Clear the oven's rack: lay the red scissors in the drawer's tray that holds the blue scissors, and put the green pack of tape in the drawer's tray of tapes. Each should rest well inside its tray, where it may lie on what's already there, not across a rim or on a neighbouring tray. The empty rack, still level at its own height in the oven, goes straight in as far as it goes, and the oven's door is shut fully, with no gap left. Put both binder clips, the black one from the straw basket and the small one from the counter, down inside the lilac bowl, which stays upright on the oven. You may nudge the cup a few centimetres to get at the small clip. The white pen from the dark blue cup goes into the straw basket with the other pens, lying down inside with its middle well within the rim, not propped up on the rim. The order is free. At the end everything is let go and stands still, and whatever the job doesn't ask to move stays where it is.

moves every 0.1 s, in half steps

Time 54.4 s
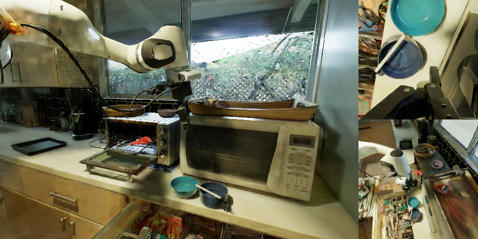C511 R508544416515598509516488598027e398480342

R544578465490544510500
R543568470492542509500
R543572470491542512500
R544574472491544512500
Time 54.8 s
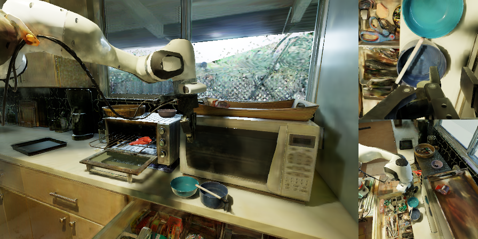C511 R512555411510599503534494594027e403484346

R542566476493542510500
R544572475493542510500
R545576474493544510500
R542568476493542510500
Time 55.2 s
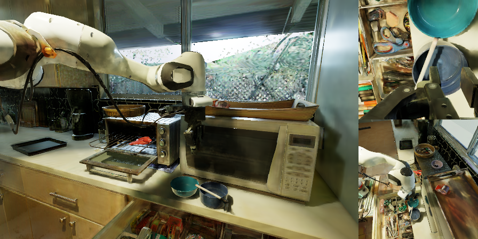C511 R516566407503600498550500586027e409490349

R542564476494538509500
R538556481493534508500
R535548484495532506500
R532540486494528505500
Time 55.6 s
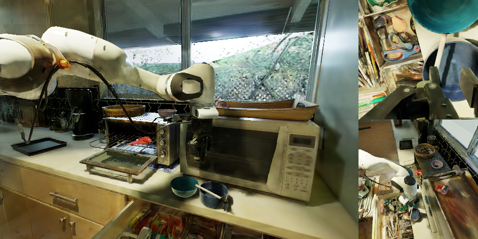C511 R520574404497600496561505579027e415495352

R529532488495524504500
R524520492496520501500
R520516493496518501500
R517514492496516501500
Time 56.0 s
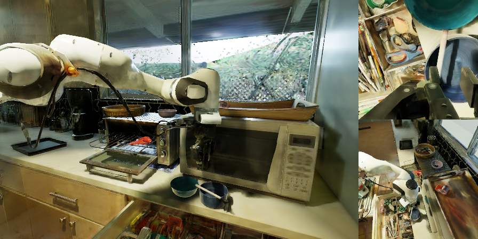C511 R522578403495600495566507575027e418499353

R518516491496516501500
R520518490496516501500
R520520490496518501500
R518516491497516500500
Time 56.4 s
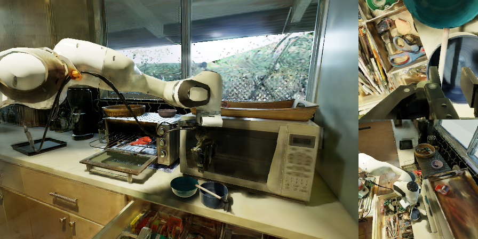C511 R522580402493600495569509572027e419501354

R517510492496512498500
R514504495498510497500
R512502496498510497500
R512500496498510497500
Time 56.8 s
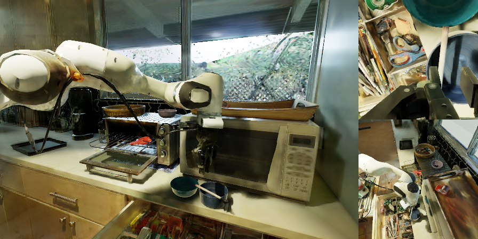C511 R523581401493600495570509571027e420502354

R512500496498510497500
R509502496499508498500
R506502498
R503504500
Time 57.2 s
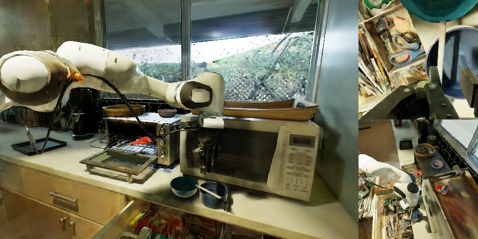C511 R524581401493600495572509568027e420503354

hold
hold
hold
hold
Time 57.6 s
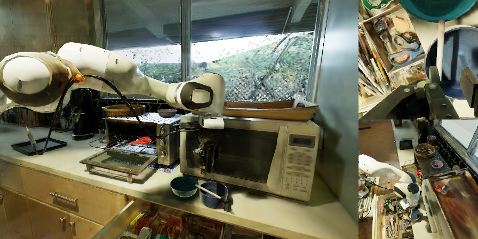C511 R525582401493600494573509568027e421503354

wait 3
R502516493
R508532487502500496500
R511552482
R511562482504500495500
R510564483505500496500
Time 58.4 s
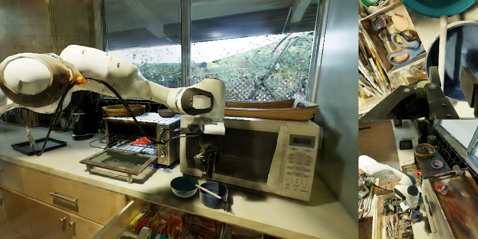C511 R526587399494600494574509567027e421504354

R506548488505498496500
R504540492505498496500
R504532495505496496500
R502528496505496496500
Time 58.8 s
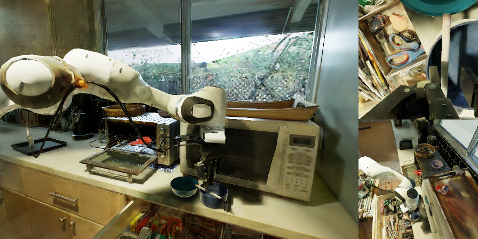C511 R526593398494600494575508566027e421504355

R500526497505496496500
R500526497505496496500
R500526500505494496500
R500526500505494496500
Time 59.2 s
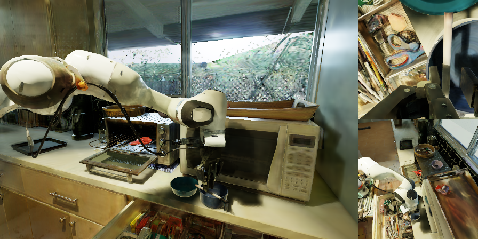C511 R527595397494600495575508566027e421505355

R498524501503494498500
R498520501503494498500
R500514503503494498500
R500510503505494496500
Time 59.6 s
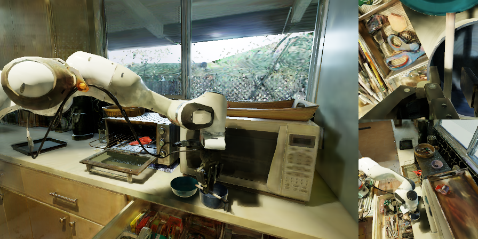C511 R526597397494600494575508566027e422505355

R500508503505494496500
R500508503505494496500
R497508502503494498500
R494506502
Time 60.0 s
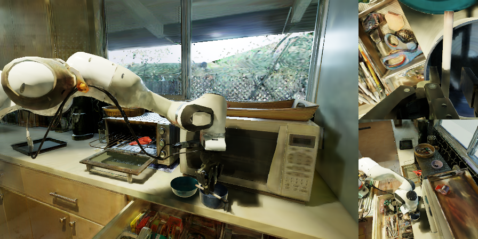C511 R527598397496600495574507567027e422505355

R494500502
R494496502503498500473
R494492499503500500473
R494492499503500500475
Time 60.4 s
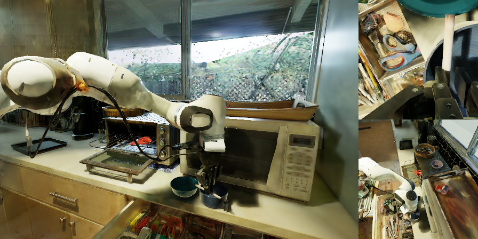C511 R527599398496600496573506568011e421505355

R496494498500500500485
R499496498500500500493
R500500497500500500493
R502502499500500500493
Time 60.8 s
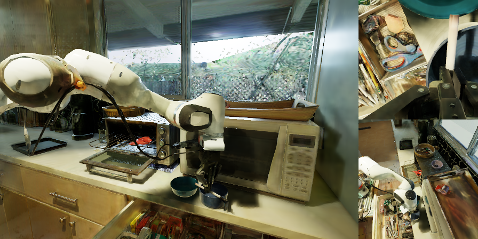C511 R526598398496600496573505568007e421503354

R503504498
R504502499
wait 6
R504478502
R504454502
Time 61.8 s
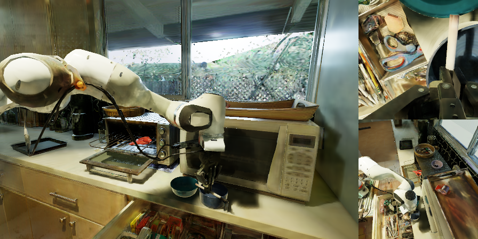C511 R526598398496600497573505568007e420503354

R490414513500498500493
R472382519502496499493
R434376535504492499493
R400384550505488496493
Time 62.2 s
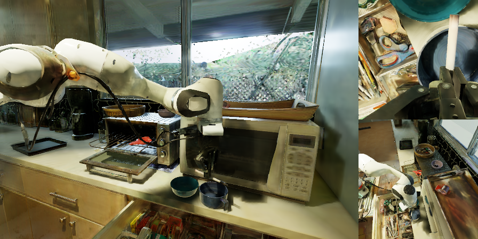C511 R525583403499600501572500570007e417498352

R384412549505486496493
R380440543503488498493
R390456533503490498493
R419476516503494498493
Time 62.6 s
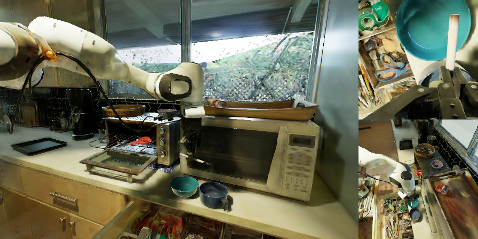C511 R510571412500600505565496576007e407488350

R425478514503496498493
R425474516504496495493
R418468524504496495493
R429472518504496495493
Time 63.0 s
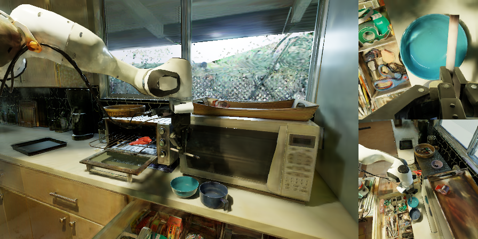C511 R501567417502600509561492579007e400483346

R426468521504496495493
R426468521504496495493
R419464526505496494493
R434472519504498495493
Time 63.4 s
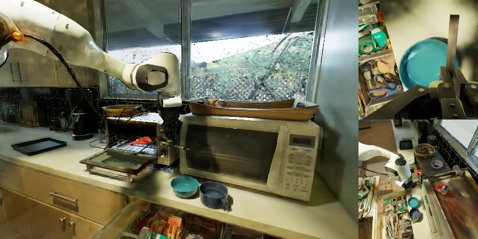C511 R491562423503599512557488582007e394479343

R431470522504498495493
R430470523504498495493
R424468529506496495493
R438474521505498496493
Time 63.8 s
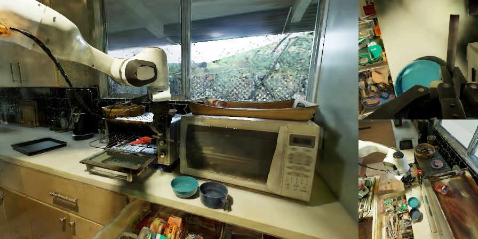C511 R482556429504599516552484584007e389476339

R437472522504498495493
R436472525505498494493
R431468534505498494493
R442476526504498495493
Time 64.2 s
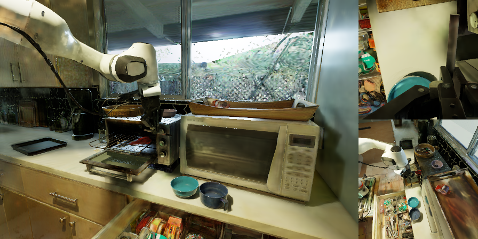C511 R473551435506598520548480585007e385474336

R442474529505498496493
R441474532506498495493
R437472540506498495493
R447478530505498496493
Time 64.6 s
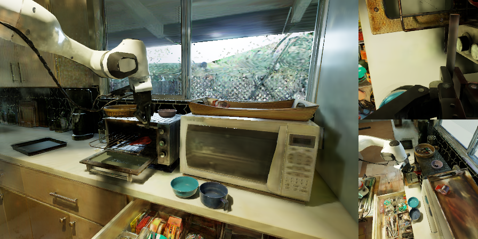C511 R464546442507597524543475587007e382472334

R447476532504498495493
R448476537505498494493
R444472545505498494493
R454480535505498496493
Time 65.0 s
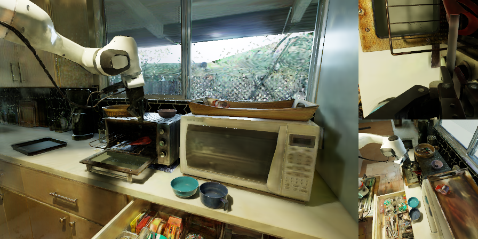C511 R455541449508596528539471588007e380472333

R453478538505498496493
R454474542506498495493
R448470554506498495493
R458476544505500496493
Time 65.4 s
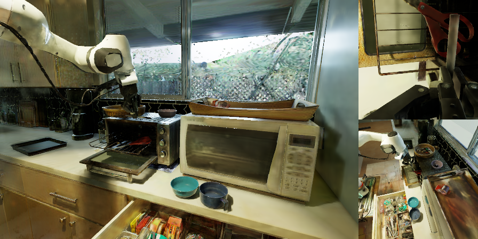C511 R447537456508594532534467588007e378472333

R459474548505498496493
R460470553506498495493
R456466561506496495493
R464474552504500495493
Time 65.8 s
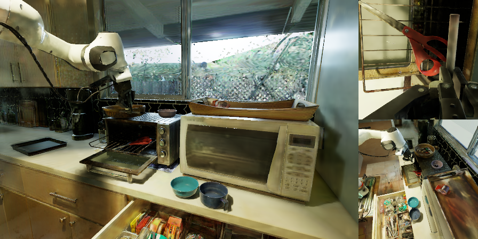C511 R439533464508593536529463588007e377472333

R464474555504500495493
R464474562504498495493
R460472573506498495493
R471480564
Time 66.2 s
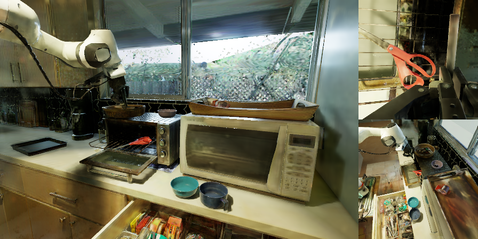C511 R431528471509591540524459588007e376472335

R470484570503500498493
R469486576503500498493
R465484586505500496493
R474490575
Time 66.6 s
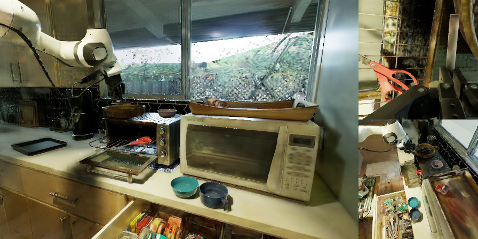C511 R424524479509590543520456588007e376473339

R473492580500502497493
R474494585
R471494594500504497493
R477500580
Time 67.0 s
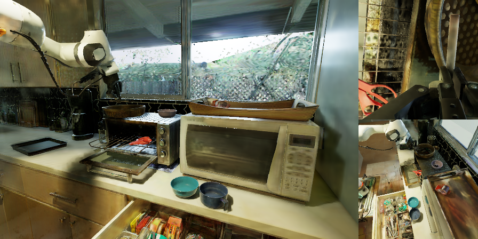C511 R418522490509588546518453587007e377475345

R477504582497506500493
R476506585496506501493
R472504593494506502493
R479506578494506502493
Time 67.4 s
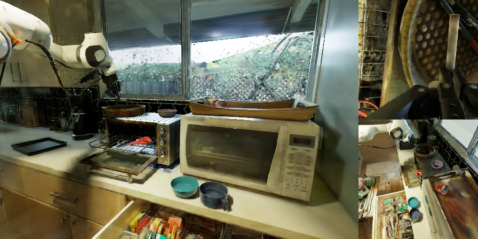C511 R413521500509588546517453587007e378480354

R482520583496508501493
R485532586494508499493
R489536578494508499493
R492548573494506499493
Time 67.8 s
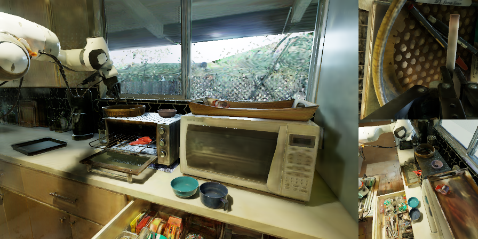C511 R410524510509588546517453587007e379486363

R500554563494506499493
R505548546494508499493
R508544537494508499493
R504540529497508500493
